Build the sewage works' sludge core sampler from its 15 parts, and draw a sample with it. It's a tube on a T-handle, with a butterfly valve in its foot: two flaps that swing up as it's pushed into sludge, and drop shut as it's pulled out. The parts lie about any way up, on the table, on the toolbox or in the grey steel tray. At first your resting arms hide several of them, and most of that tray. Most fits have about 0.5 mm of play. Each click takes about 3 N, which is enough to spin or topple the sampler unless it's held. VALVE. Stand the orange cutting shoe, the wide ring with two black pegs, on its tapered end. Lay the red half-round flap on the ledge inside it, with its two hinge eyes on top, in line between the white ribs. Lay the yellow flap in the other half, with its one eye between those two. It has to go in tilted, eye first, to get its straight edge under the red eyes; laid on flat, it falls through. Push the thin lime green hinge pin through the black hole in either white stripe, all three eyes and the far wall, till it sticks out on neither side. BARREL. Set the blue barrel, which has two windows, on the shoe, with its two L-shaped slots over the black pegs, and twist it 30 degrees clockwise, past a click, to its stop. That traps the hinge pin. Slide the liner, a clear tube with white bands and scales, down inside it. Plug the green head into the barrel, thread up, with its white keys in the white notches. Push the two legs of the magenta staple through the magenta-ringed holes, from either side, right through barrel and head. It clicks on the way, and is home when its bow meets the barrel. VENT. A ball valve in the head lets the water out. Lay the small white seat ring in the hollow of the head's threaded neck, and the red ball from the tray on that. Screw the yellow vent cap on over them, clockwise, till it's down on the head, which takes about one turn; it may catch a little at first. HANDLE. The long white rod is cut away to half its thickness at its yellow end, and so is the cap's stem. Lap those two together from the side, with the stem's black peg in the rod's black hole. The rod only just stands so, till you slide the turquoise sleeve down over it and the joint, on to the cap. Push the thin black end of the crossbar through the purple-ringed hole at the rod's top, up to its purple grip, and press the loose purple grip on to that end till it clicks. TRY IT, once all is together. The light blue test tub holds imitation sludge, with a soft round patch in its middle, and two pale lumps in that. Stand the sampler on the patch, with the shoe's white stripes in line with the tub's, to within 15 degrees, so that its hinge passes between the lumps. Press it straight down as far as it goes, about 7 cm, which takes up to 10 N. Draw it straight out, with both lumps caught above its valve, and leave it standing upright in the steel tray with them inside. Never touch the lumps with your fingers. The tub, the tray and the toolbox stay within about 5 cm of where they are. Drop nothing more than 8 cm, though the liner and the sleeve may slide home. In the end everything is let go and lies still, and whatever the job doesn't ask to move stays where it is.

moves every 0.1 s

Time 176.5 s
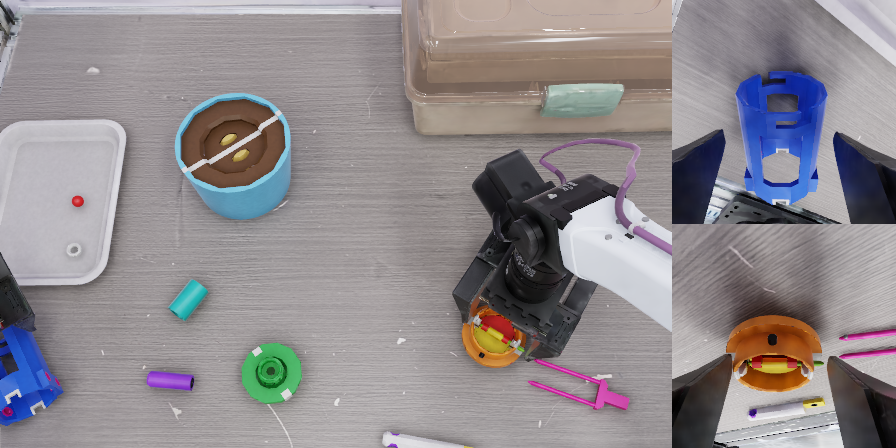C564 R539708312503600502584499446079 L391701307483597518582503557089

R500502498
hold
hold
hold
hold
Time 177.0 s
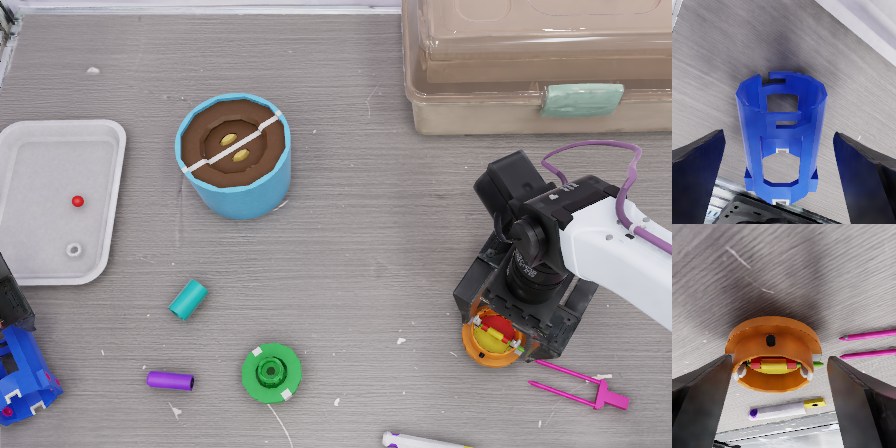C564 R539708312502600502584499446079 L391701307483597518582503557089

R500500499499500500489
R500500500499500500489
R499500500500500500486
R499501500499500500494
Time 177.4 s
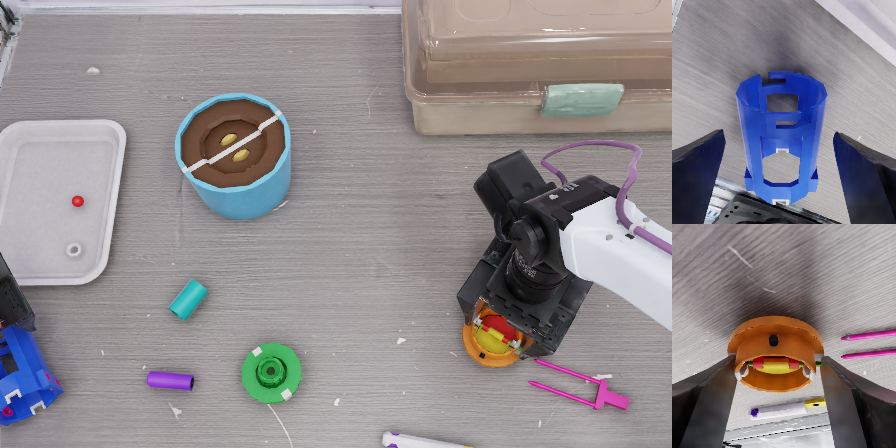C564 R539708312502600502584500445065 L391701307483597518582503557089

R498501501499500499491
R498500501499500499494
R498500501499500499495
R498500502
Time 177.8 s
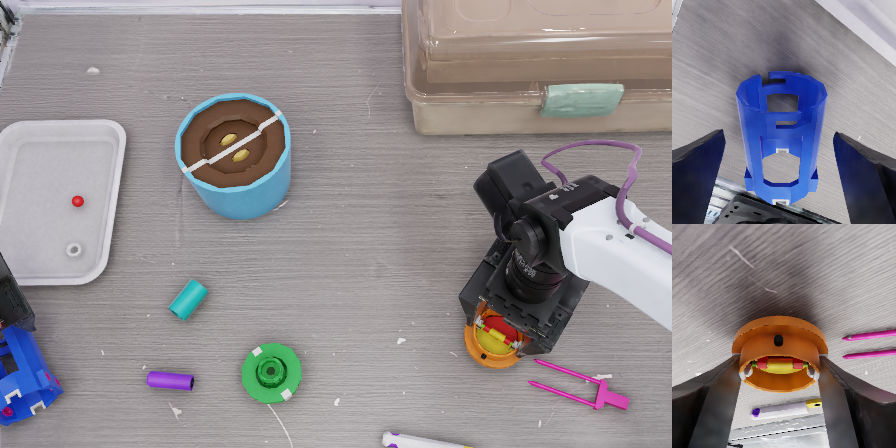C564 R539708312501600502584500445061 L391701307483597518582503557089

R498500502
R498501502
R498500502500499500507
R498500502
R498500502
R498500502
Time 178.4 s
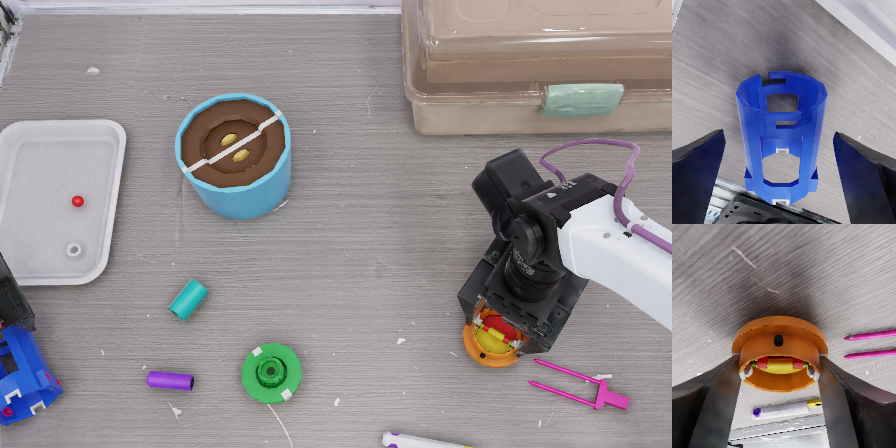C564 R538708312501600502584500445061 L391701307483597518582503557089

R499500501
hold
R500500500500500500490
hold
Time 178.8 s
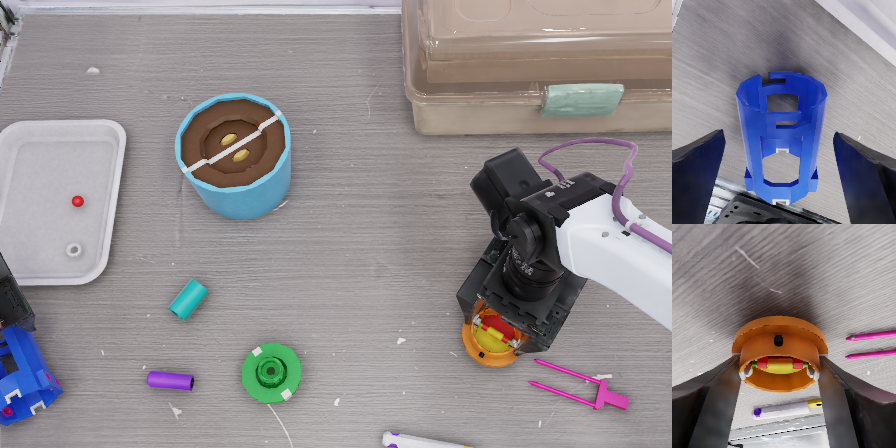C564 R538708312501600502584500445061 L391701307483597518582503557089

hold
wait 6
R501493499499493498490 L498505504502501500500
R501486499498487497490 L497511507503501501500
R493486508498474497490 L497517507503500501500
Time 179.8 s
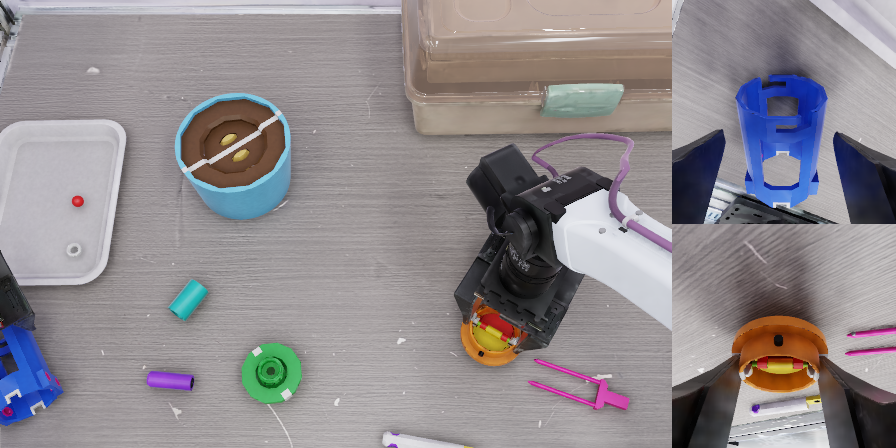C564 R537706313502600501587499450061 L390702308483597519582504557089

R487489516499464498490 L498522506
R484496521499459498490 L500523502
R484499521498457498490 L500521502
R485498521498457498490 L500518501501500499500
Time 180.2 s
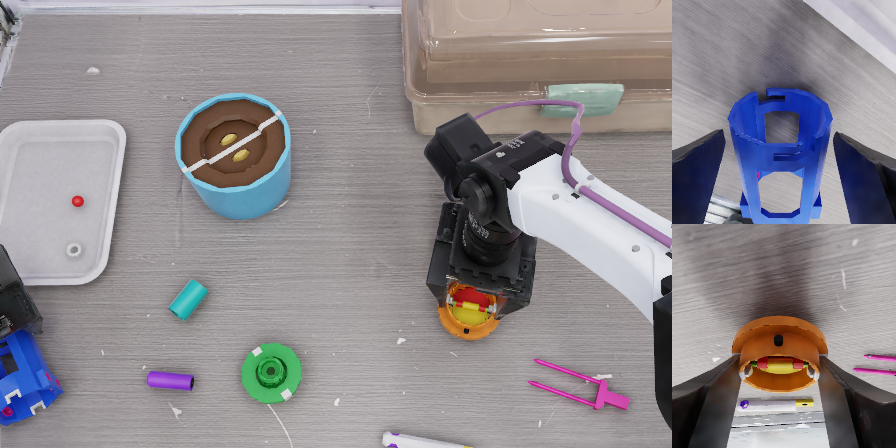C564 R530705321501600502599499484061 L390708308483597519582504557089

R485497522499458498490 L501516500
R484498522500462499490 L501513500
R483501522501466499490 L502509499
R490505515501478499490 L501506500
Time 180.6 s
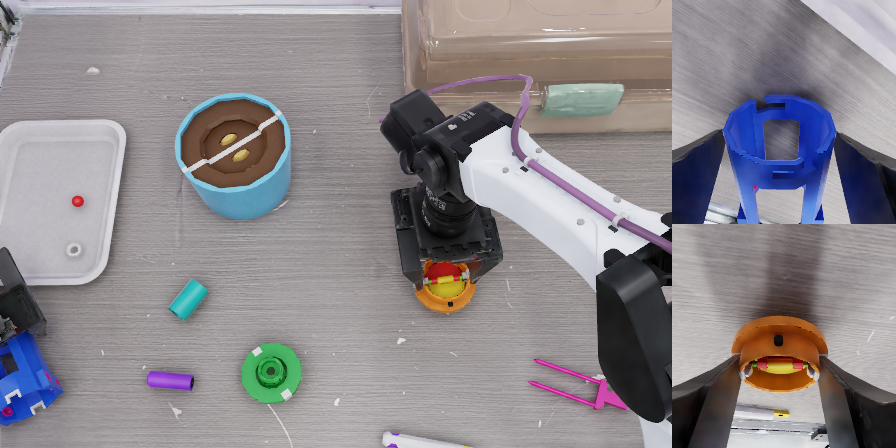C564 R523706329499600503598500518061 L390710309483597519582504557089

R496508509501489499490 L501505500
R504507501500496498490 L502505499
R506506500 L502505498
R506504499 L502504498
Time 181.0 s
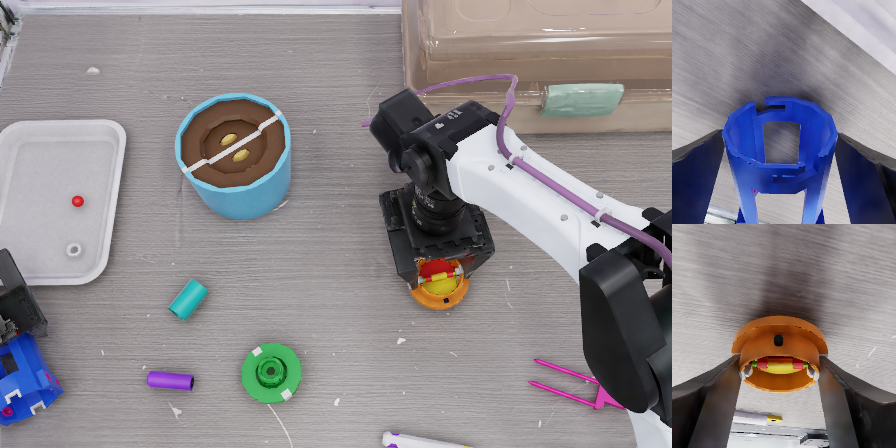C564 R522708329499600503597500524061 L390711308483597519582503557089

R506504499 L502502500
R506504499
R506504499
R506504498
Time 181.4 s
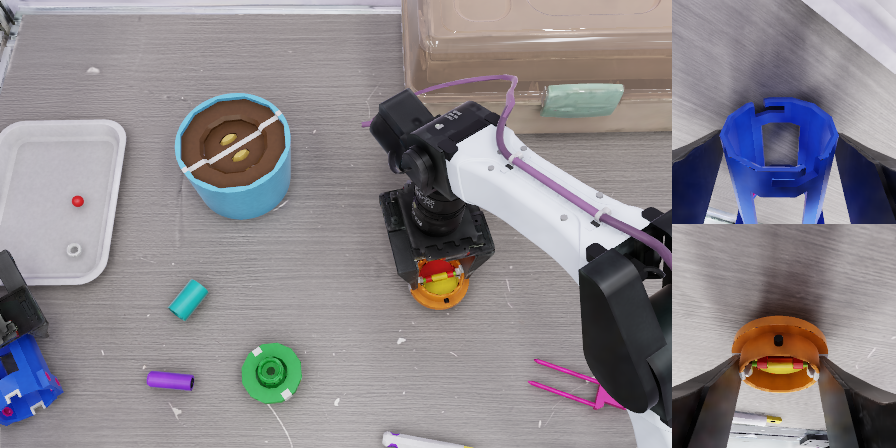C564 R522708329500600503597500524061 L390711308484597520582502557089

R505503499
R504501500
R504501500
R504501500
R503501500
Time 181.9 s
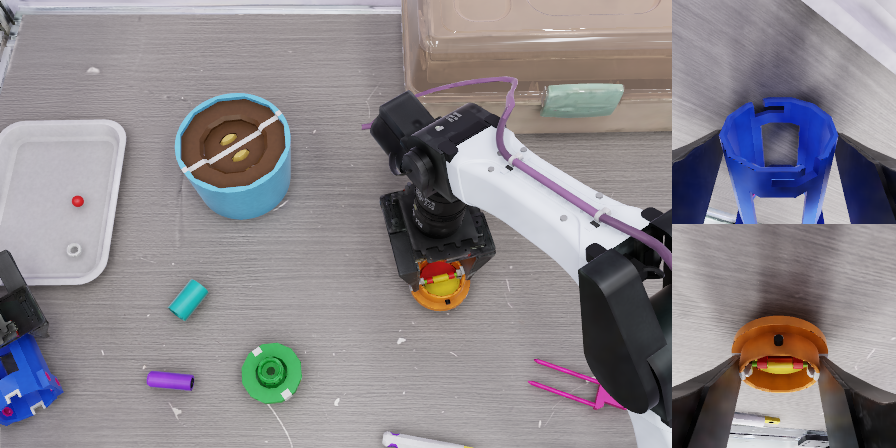C564 R522708329500600503597499525061 L390711308484597520582502557089

R503501500
R503501500
R503501500
R503501500
R503501500
R503501500
R503501499499500499520 L500500499499500500469
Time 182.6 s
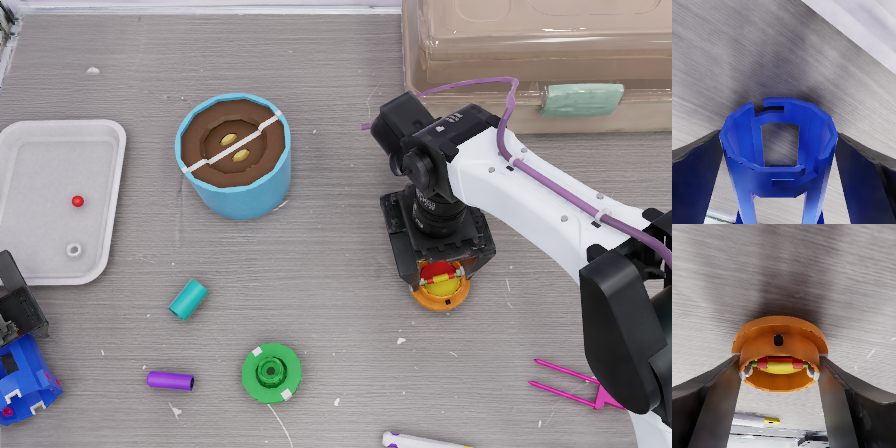C564 R522708329500600503597499525062 L390711308484597520582502557085

R502501499499500499520 L500500499499500500469
R502501499499500499517 L500500499499500500478
R497501498 L499499499499500500489
R496501498 L499500499499500500489
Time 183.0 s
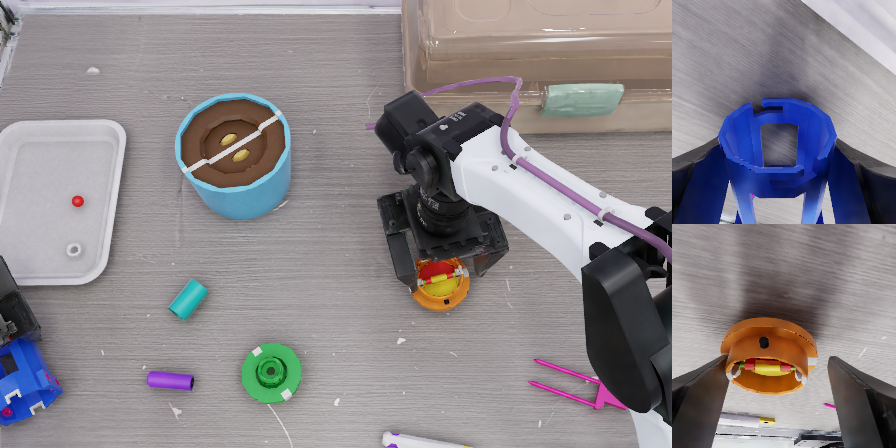C564 R524708329501600503597498525079 L390711308484597520582502557070

R496501498 L499500499499500500489
R496501498
R496500498
R497500498
R497501499
R497500499
R496501499
R496500499
R497501500
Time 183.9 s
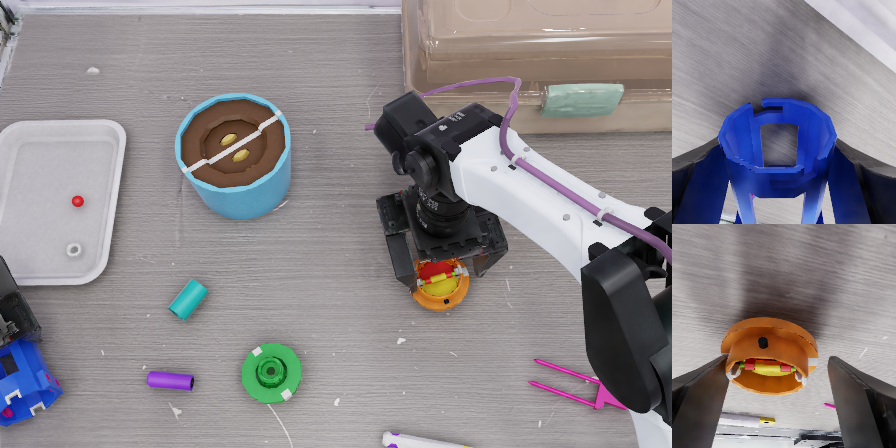C564 R524708329501600503597498525079 L390711308484597519582502557070

R497500500
R498500501
hold
hold
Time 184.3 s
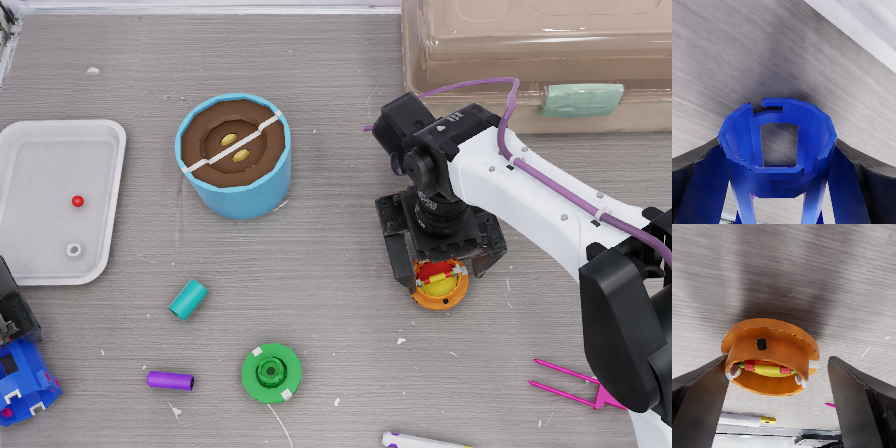C564 R524709329501600503597498525079 L390711308484597519582502557070

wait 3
R503489497499500499500 L509486498500497496490
R506478493498500497500 L518474495499493491490
R504469496500498498500 L541463503505486484490
R501462501502496500500 L560456514512479477490
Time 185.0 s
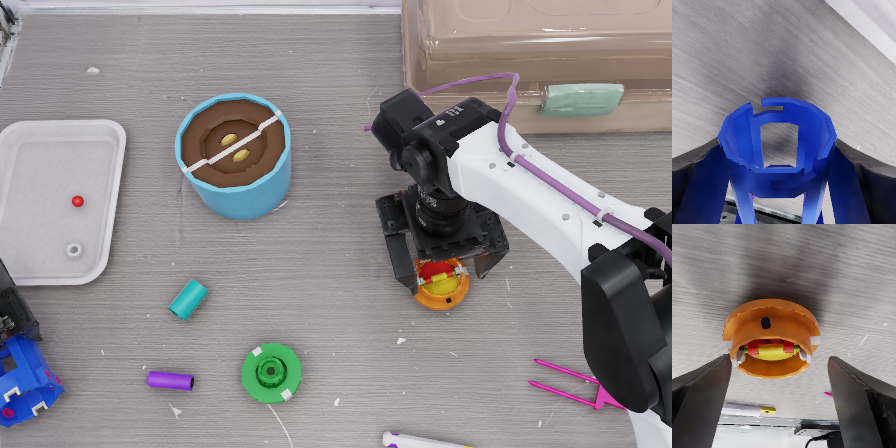C564 R524705328503600500597497526079 L395706307490598517579498561070

R492463504506485505500 L579456520515477471490
R485465506510475510500 L588458523515477467490
R480464502513464513500 L589461523511478463490
R475458500516457517500 L590462522508479461490
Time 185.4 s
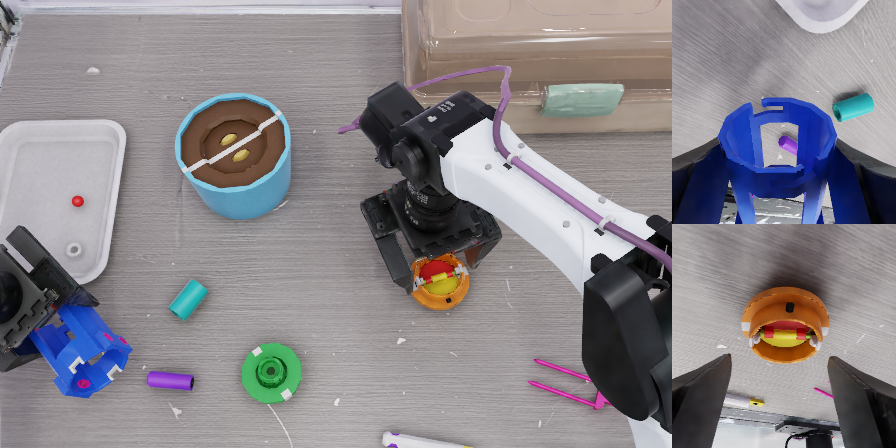C564 R521701327498600503590500544079 L418696313511595528564472571070

R473453499519454518500 L589462521503481460490
R472453500520453519500 L589460521499483459490
R472455502521454518505 L588459521494486459490
R472458502522454517505 L587458521491489460490
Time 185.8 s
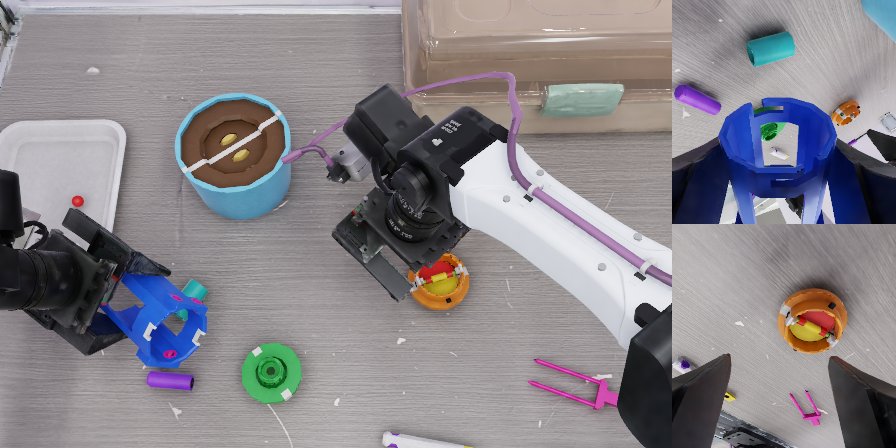C564 R514691325481598512564503577082 L443687317537589528544457579070

R471458502524455516506 L574466517491494467490
R470457501526455516500 L561474513492498475490
R468455499528455517500 L538480511496498483490
R467453499529455518500 L522482511500498488490
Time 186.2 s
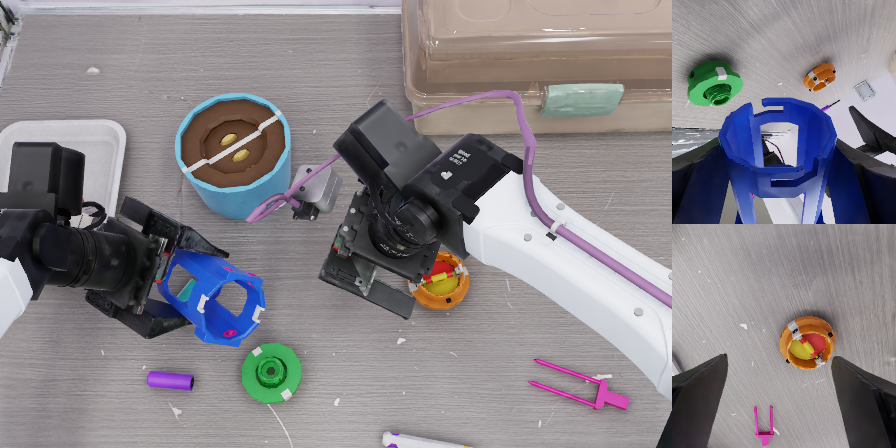C564 R508685322466592517528493596086 L459683319552583519535459584070

R466452497531456518500 L512485509502497491490
R464451497531456518500 L509486507503498492490
R464452494532457518500 L508487507503499493490
R463451493533457518500 L508487506503499493490
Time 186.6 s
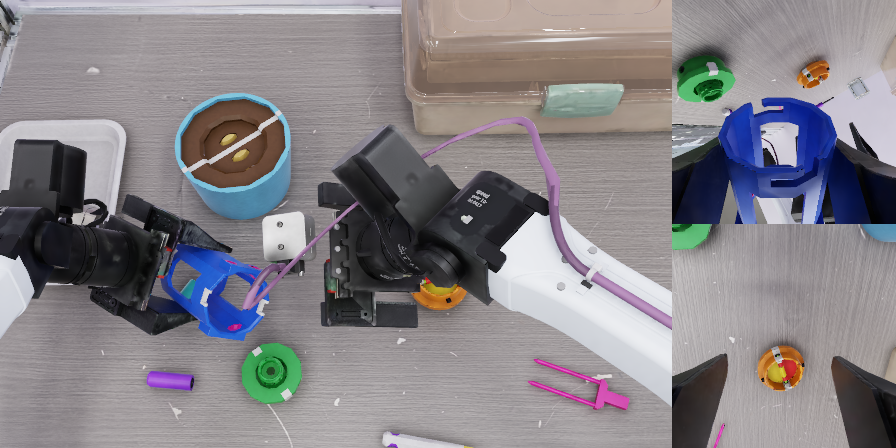C564 R501678320449584519491473596086 L460682320554582520532458585070

R463451490534458518500 L507489506503500494490
R462449488535458518500 L505491504503500496490
R461448486536459519500 L503494502502500498490
R462447484536459520500 L501497501
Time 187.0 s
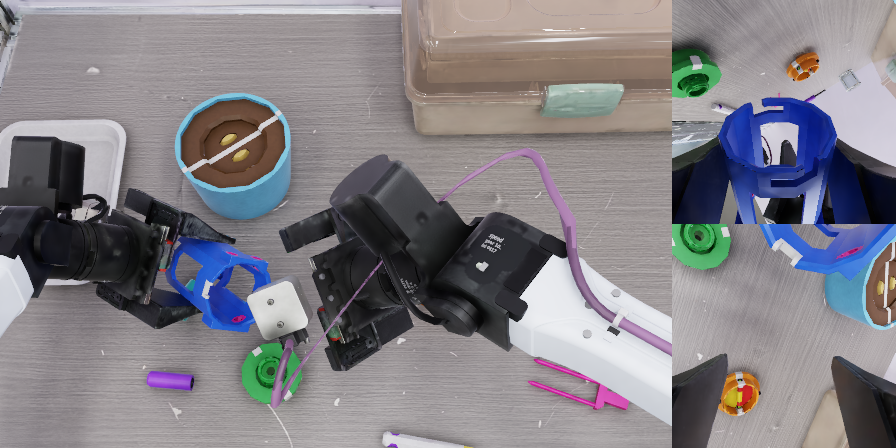C564 R492672315435574516461449577086 L462680321558579521530456585070

R463448482537461520500
R463447480537463521500
R467450480534469520500
R472453482530474519500
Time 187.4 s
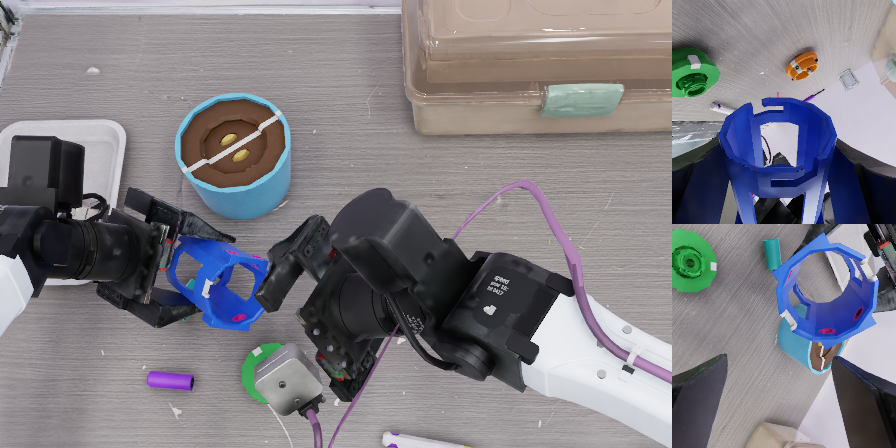C564 R483666310424564510446429545086 L462680321558579521529455585070

R475467489520483515500
R476481495512491511500
R481484499507495509500
R487487500505497508500
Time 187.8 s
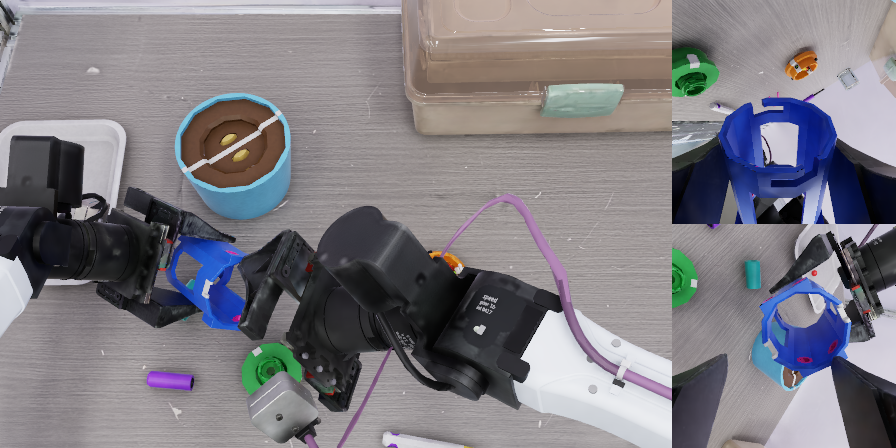C564 R478665308420560508446423534086 L462679321558579522529455584070

R492485502505498507500
R494482503505498508500
R494482503505498507500
R495483502505498507500
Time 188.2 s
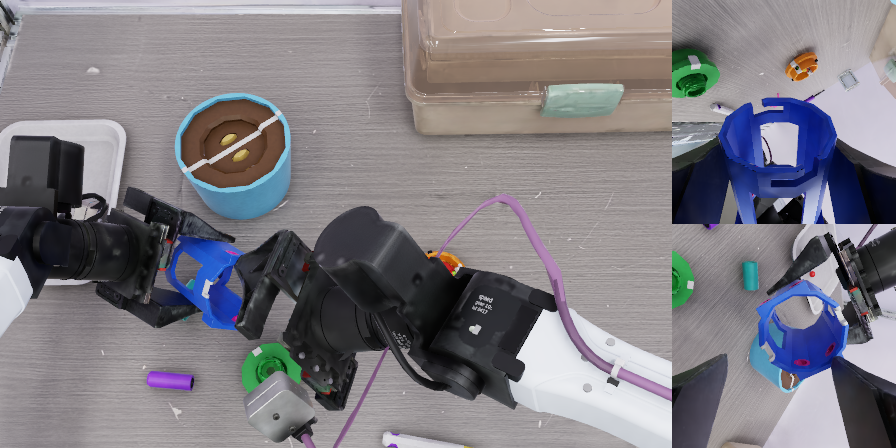C564 R477665308419559508447422533086 L462679321557579522530455584070

R496485502504499506500
R498487501503499505500
R500490500502499503500
R501493499
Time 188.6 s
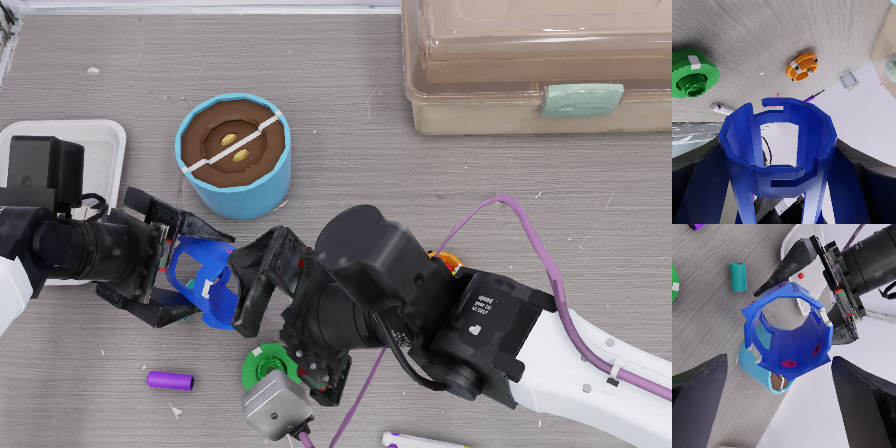C564 R475663309417556509449419530086 L462679321557579522530455584070

R502494499
R502495500
R502498500
hold
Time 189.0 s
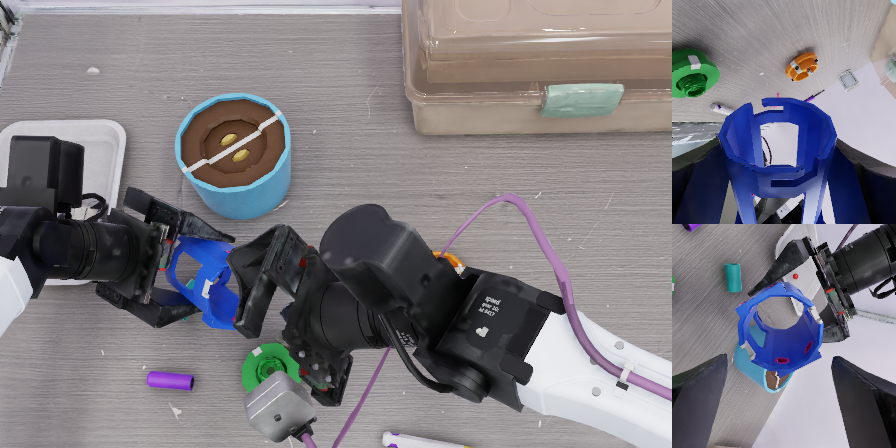C564 R476661308416554509450418529086 L462679321557579522530455584070

R501502501
R501503501
R501502501
R501502501
R501502501
R501502501
R501502500
R501502500
R501502500
R493506501499501500500
R485509503498502499500
R479512503498502499500
R473514504498502499500
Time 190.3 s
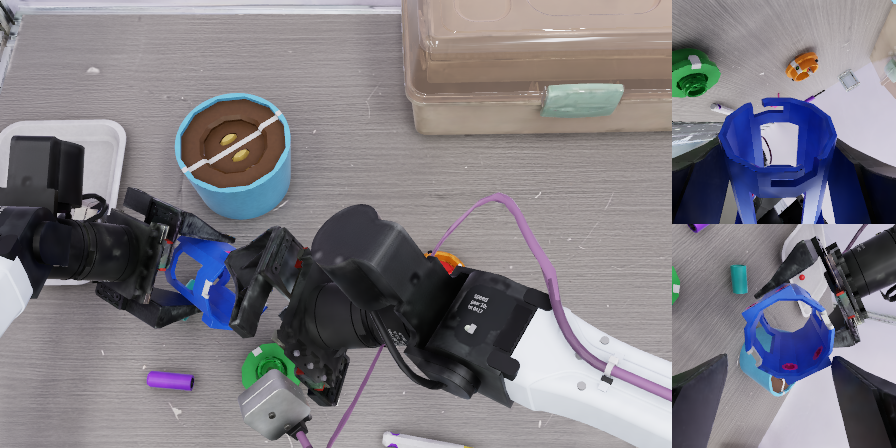C564 R474664309418556508448420530086 L462680321557579522530455584070

R474508503
R477507502499501501500
R484502503
R487499503
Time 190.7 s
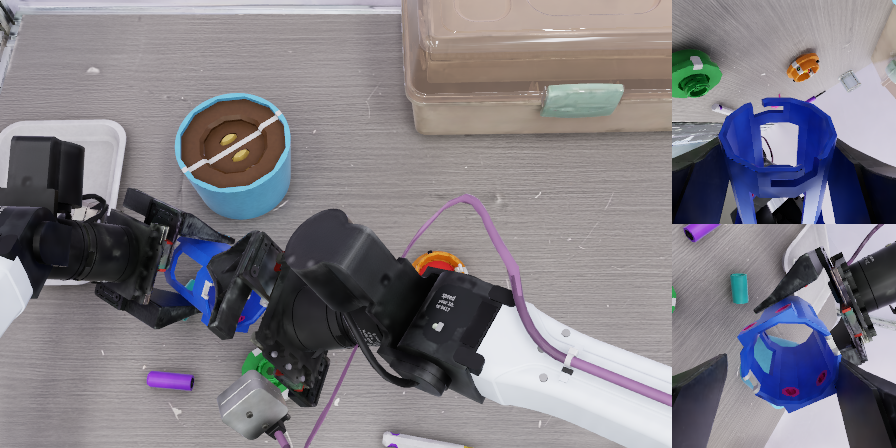C564 R470667309418557507448421531086 L462680321557579522530455584070

R490498502
R490497502
R490497502
R490497502
